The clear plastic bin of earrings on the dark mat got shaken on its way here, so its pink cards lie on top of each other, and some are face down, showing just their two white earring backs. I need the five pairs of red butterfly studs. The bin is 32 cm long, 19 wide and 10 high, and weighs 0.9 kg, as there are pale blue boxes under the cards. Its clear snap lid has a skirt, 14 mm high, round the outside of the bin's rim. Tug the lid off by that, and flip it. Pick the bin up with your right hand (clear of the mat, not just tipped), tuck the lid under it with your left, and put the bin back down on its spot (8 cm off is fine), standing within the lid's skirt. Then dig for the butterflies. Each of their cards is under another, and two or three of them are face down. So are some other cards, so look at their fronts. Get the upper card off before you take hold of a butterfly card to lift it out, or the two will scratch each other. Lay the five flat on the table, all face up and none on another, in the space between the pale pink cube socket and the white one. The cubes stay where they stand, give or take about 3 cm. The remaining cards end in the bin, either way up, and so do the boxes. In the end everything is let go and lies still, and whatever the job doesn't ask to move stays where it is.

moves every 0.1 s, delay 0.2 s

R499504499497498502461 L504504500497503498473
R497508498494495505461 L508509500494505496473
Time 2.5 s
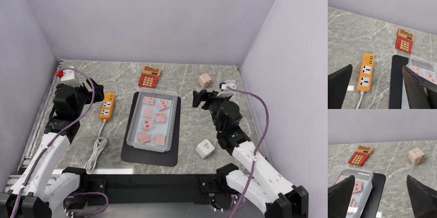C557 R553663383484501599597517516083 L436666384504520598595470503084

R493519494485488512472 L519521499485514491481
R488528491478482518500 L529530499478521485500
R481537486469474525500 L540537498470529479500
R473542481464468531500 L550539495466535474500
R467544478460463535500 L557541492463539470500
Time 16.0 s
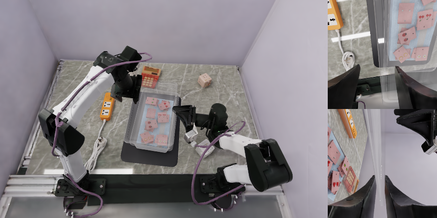C557 R521682367401506513494400503013 L474675375510594532599495485057

L500495501
L500497500
L500497500
L500498499
L500498499
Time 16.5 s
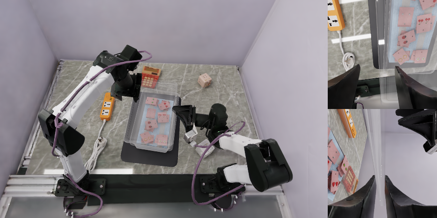C557 R521682368401506513494400502013 L474673376509593535599495487057

hold
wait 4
L500505499500500500479
L501511499500500500479
L502521499500500500486
L504528501
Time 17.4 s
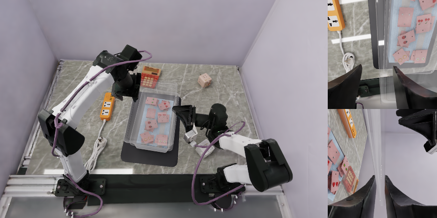C557 R521682367401506513494400503013 L474673375509593535599495487044

L505528505
L506523507502500498500
L506517509503500498500
L505513508504500498500
L504509506503500498500
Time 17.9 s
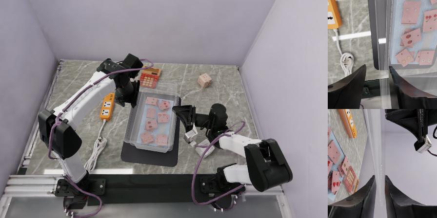C557 R521683367401506513494400503013 L474682374507594532599497487037

L503506505503500498500
L503503505
L502503504
L502504503
L501504503
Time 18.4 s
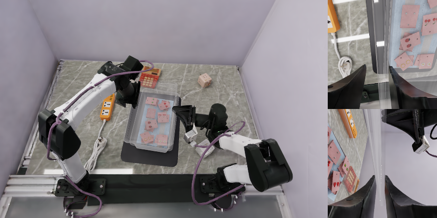C557 R521683367401506513494400503013 L475684375509594534599496487037

L501504502
L501502502
hold
hold
hold
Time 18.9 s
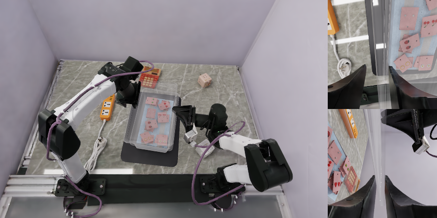C557 R521683367401507513494400504013 L475685375509593535599495487037

R500498501
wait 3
L499502499499500500478
L499504499499500500478
L500506499499500500484
R500498501 L500507499
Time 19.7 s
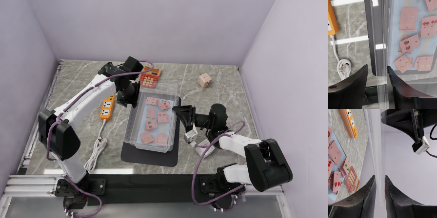C557 R521683367401507513494400504013 L476685375509593536599495487023

R500497501 L500505499500500500485
R500497500 L500504500499500500485
R500496500 L500503500499500500493
R500496500 L501502499
R500496500 L501502499
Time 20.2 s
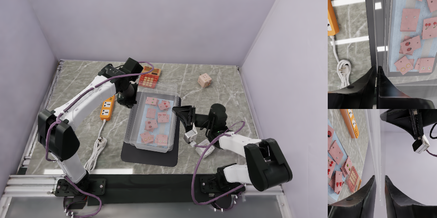C557 R521684367401507513494400505013 L475687376509593536599495488002

R500496500 L501502499
R500496500 L501502499
R500496500 L501502499
R500496500 L501502499
R500496500 L501502499
R500497500502500500528 L501502499
R500497500502500500528 L501502499
R500497500502500500525 L501502499
R500503501 L500503500
R500505501 L494503501
R500505501 L488503502
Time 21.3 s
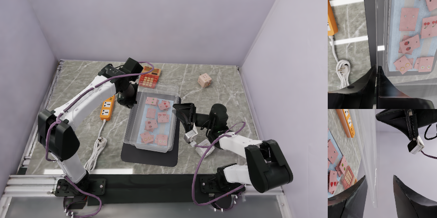C557 R521681367401505513495400501040 L476687375510593536599495487002

R500506501492501499516 L477503503
R501506502487503499516 L466502504
R502507503472508498511 L454498507501500503499
R503508504458513497500 L449492510504500502499
R505513506442520496500 L442488513505501500499
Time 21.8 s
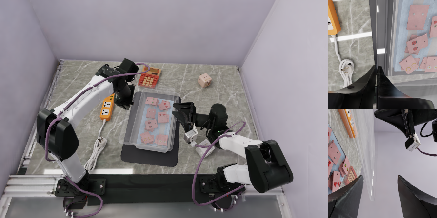C557 R521682367401507514494400506055 L470690376509594532599495487002

R507524506428525494500 L436488513505502500499
R510537506418530493500 L432489515505503500499
R512544504413533493500 L432491515505504500499
R514546500414537493500 L436494514505505500499
R515547498415539492500 L439495514505506500499
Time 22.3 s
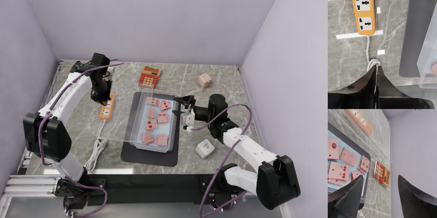C557 R521678371406520527500419559055 L444690380505595532600498491002

R515546494418542491500 L452503513505506500499
R516542492422545490500 L463512512505506500499
R517538490427548489500 L481526511504506499499
R517534488431550487500 L492538509503505499499
R517531488436552485500 L498542510503503499499
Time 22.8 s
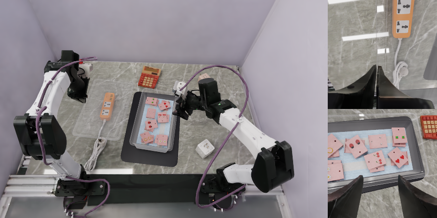C557 R523686375422554533534491594055 L422692383504594533599500489002

R517528487440553483500 L499541512505501499499
R518527486445555480500 L499532515506500499499
R518524485448556478500 L499525515507500499499
R517525484455553477500 L499513516506499499499
R516526484460550476500 L499506514506499499499
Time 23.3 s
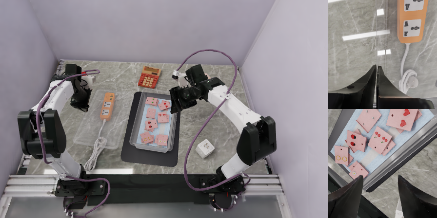C557 R525693377451584524580533550055 L421709382505595531599500485002

R514532483468539479500 L499501512505499498499
R511535484476530483500 L499500508504499498499
R508538485484520488500 L500500506502499498499
R504538488489513492500 L499500505
R503537488492508494500 L500500504
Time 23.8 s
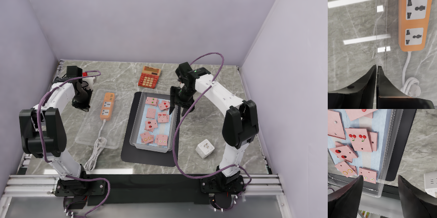C557 R527701376477597507597524496055 L421711384505594534599500485002

R502535491493505495500 L500499504
R503527493495504495500 L500499503
R504519494496503496500 L500499502
R505515493496502496500 L500498502
R506514491495502496500 L500498501
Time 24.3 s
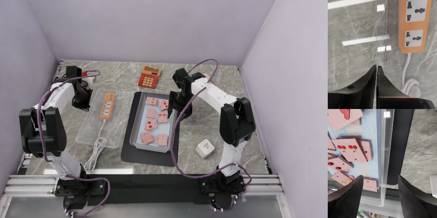C557 R526709375480598504597521488055 L421712385506594535599499485002

R507514490494502496500 L500498501
R507513489494502495500 L500498501
R506512490495502496500 L500498501
R505508492496502497500 L500498501
R503503494497501498500 L500498501
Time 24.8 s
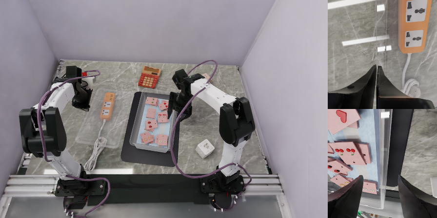C557 R527711375481598503597519487055 L421712385506594535599499485002

R501500497 L500498501
R501499498 L500498501
hold
hold
hold
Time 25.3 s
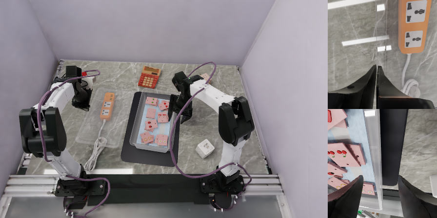C557 R528713373483599501598517485055 L421712385506593535599499486002

R499498502
R499498502
R499498502
R499498502
R499498503
R498499503501500501460
R498499503501500501460
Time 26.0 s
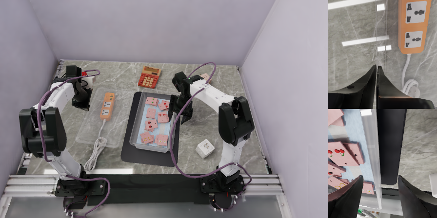C557 R528713372484599500598516485055 L421711385506593535599499486002

R497500503501500500469
R497501503501500500495
R497503504
R497504503
R496508504
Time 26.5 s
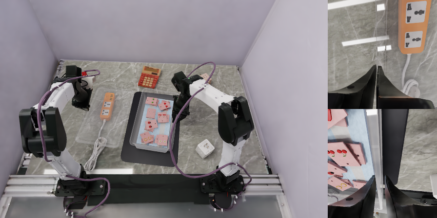C557 R527713373484599500598516485013 L421711385506593535599499486002

R495512504
R495516505
R495520504
R496523502
R496525501
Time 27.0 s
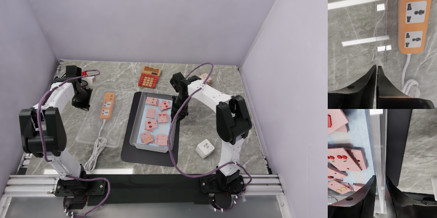C557 R526716373484599500598516486013 L421711385506593535599499486002

R497518500
R499511500
R499506500
R499505500
R499505500
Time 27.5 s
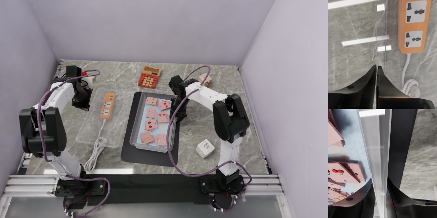C557 R525721374484599500598515486013 L421711385506593535599499486002

R499505500
R499505500
R499504500
R499502500
hold
hold
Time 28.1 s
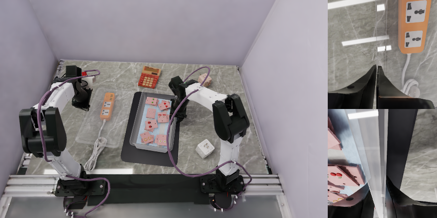C557 R525722374484599501598516485013 L421711385506593535599499486002

hold
R499499499500500501487
R499499499500500501487
R500499499500500501493
R500500499500500500493
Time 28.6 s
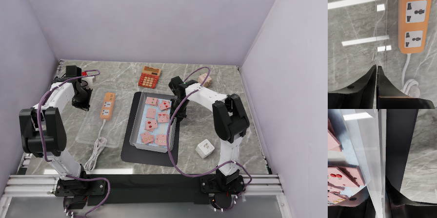C557 R525722374484599501598516485008 L421711385506593535599499486002

R498497500501499502493
R496494501501499504493
R490487504503499510493
R484480507504498515493
R479472510506498520493
R475466512507497523494
R474458512507497523494
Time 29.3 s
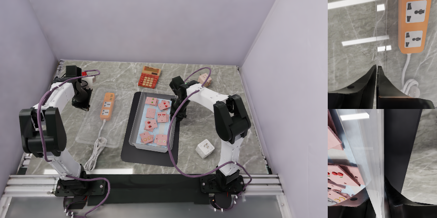C557 R525722374480598502597520485007 L421711385506593535599499486002

R473450512508497524494
R477443511508497522494
R480436510507498520494
R486432508507498519494
R491429507507497518494
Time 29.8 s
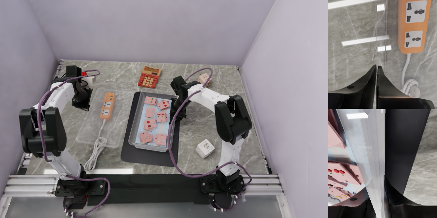C557 R523721374475597503596525486007 L421711385506593535599499486002

R500429507507498518494
R507432507508498517494
R512435506507497517494
R514439503506496515494
R514441500506496514494
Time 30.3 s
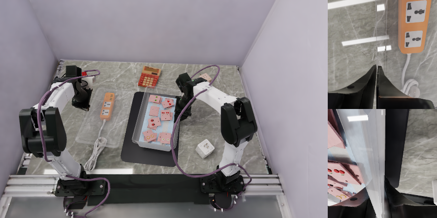C557 R530714373477597502596523483007 L421711385506593535599499486002

R512442498505496514494
R508441499506496513494
R505440499506496513494
R500443501507496513494
R497447502507496513494
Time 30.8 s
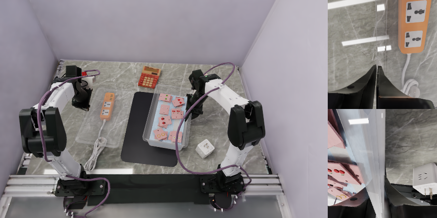C557 R541708372479598499596521481007 L421711385506593535599499486002

R493453502507496513494
R490456502507497513494
R488459503507497513494
R488459504508498514494
R487459505508498514494
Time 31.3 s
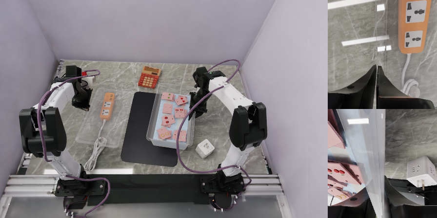C557 R544704371479598498596520483007 L421711385506593535599499486002

R487459505508498514494
R486461504508498513494
R486469503506498513494
R486481500502499512494
R486494498498499510494
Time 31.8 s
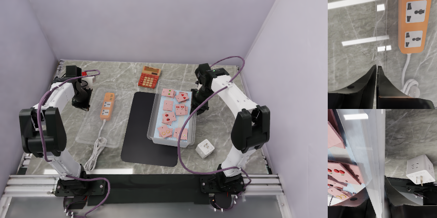C557 R544697372477597504596524486007 L421711385506593535599499486002

R488502498496499507494
R491504499497499505494
R493504501498500504494
R495505502
R497505502
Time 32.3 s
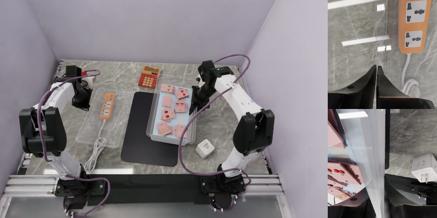C557 R542693372469595506594531487007 L421711385506593535599499486002

R498506503
R499506503
R499504503
R500502501
hold
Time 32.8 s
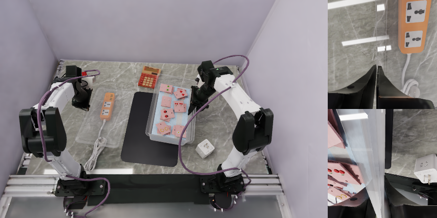C557 R541693372467594505594533487007 L421711385506593535599499486002

R500501498
R501501498
R501501498
R501501498
R501501498
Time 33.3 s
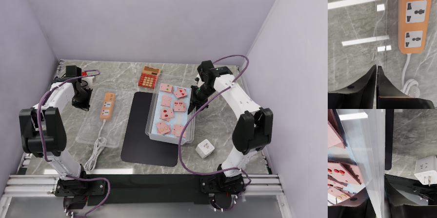C557 R541694373467594505593533487007 L421711385506593535599499486002

R501501498
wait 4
L505501500
L511501500
L526503499501500500499
L540504499
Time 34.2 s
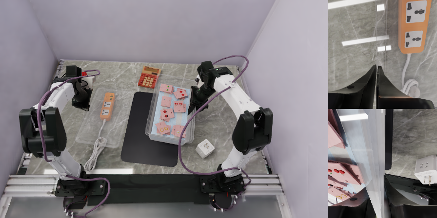C557 R541694373467594505593533486007 L421711385506593535599499486002

L556506498
L563508496503498500499
L565509496503496500499
L565510497503494500499
L563509500504493499499
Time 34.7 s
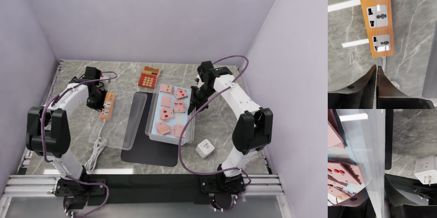C557 R541694373467594505593533486007 L440712385507593535598500481002

L563511502503492499499
L561514504503493500499
L560513508504493500499
L549516509505493500499
L539521509504493500499
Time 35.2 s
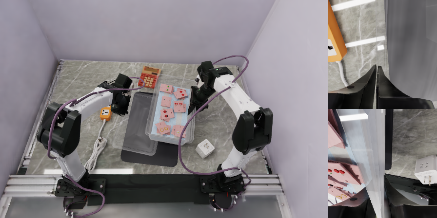C557 R541694373467594505593533486007 L466716381507593536598501480002

L522530509504493500499
L513536509504494501499
L505536509504495501499
L502537506503497501499
L499532503502497501499
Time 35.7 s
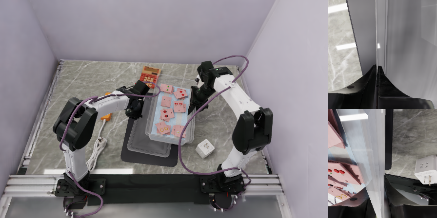C557 R541694373467594505593533486007 L479723382505592538599502483002

L500525502
L500517502502498500515
L499514500501499501515
L498507499501499502513
L496501497
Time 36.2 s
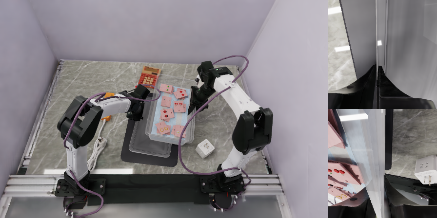C557 R541694373467594505593533486007 L479729384505592540599501485009

L496487496499499503540
L495474496499499502540
L488463499500499502528
L481457500
L465454501
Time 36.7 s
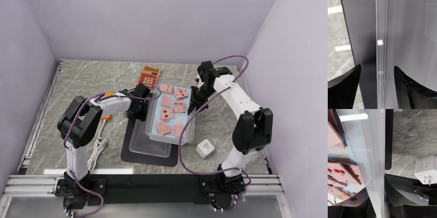C557 R541694373467594505593533486007 L479727384504592539599502485055

L452454502
L443455503
L443455502498501502500
L454462499497503502500
L463469496497504501500
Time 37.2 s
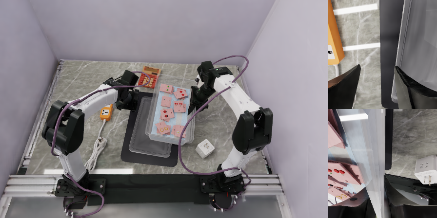C557 R541694373467594505593533486007 L466709387503590543599502489056

L478483493496505501500
L489493491496505501500
L496498492497504501500
L499498494498503500500
L499498496
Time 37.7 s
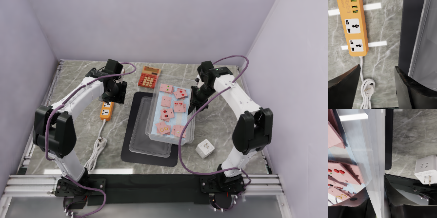C557 R541694373467594505593533486007 L455700388502591541599504488056

L500497497
L500497498
L499497499
L499497500
hold
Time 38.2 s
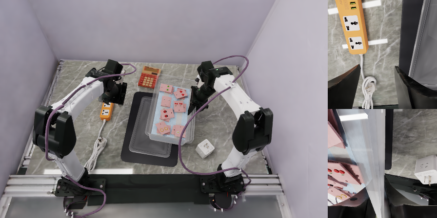C557 R541694373467594505593533486007 L455700387502592539599503486056

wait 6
R497503500
R494505500499500499494
R486512501
R477518503499500498494
R468526505499501497494
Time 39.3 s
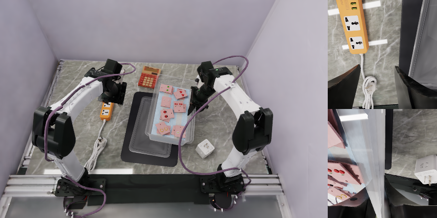C557 R541694372467594504593533486007 L455699387503592540599503486056

R464533509499502496494
R463540513498503495494
R466545515498505495494
R474546516500505495494
R481544516501505496494
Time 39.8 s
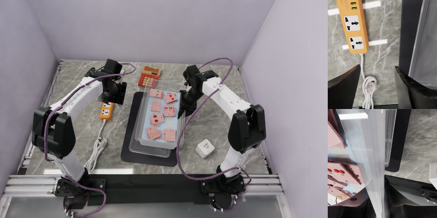C557 R529700370469595501594531488007 L455699387503592540599503486056

R488542515503504497494
R493541515503503498494
R495540514503502498494
R496539513503501498494
R499536511502501496494
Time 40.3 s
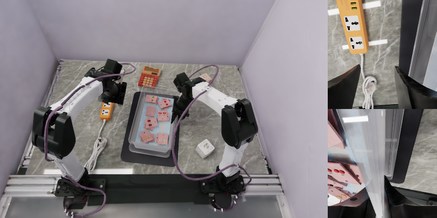C557 R524713370472596500595527485007 L455699387503592540599503486056

R504534509501501493494
R510532504500501488494
R516532500498500484494
R521533496496501481494
R525535492494501479494
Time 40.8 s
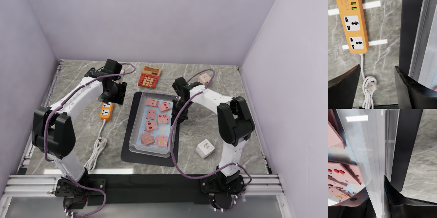C557 R525720371475597501596525485007 L455699387503592540599503486056

R526534491493501480494
R525533491493501480494
R523531491493501482514
R523530492493501482511
R524525492493501482510
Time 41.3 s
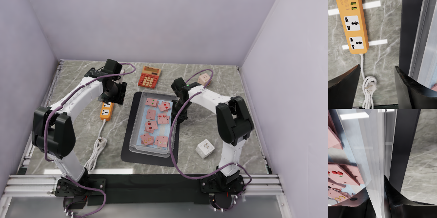C557 R525721372478598502596522485007 L455699387503592540599503486056

R523520493494501483500
R525508494494501483500
R526496495495500484500
R526485498497500484500
R527478501498500485500
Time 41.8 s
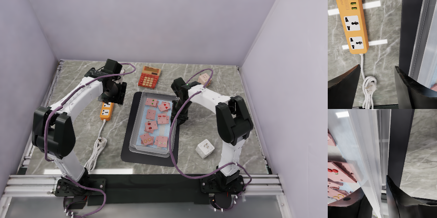C557 R526720370481598498597518484017 L455699387503592540599503486056

R529474501499500486539
R532470501500499486539
R540473499504494485527
R548478498508489484500
R563482495515480482500
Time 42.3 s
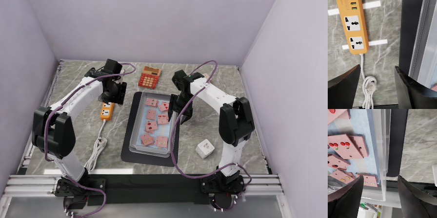C557 R527707370482598496597517483055 L455699387503592540599503486056

R574484495520474481500
R580488494522470480500
R579491499523469479500
R564498505519474480500
R552505508514479480500
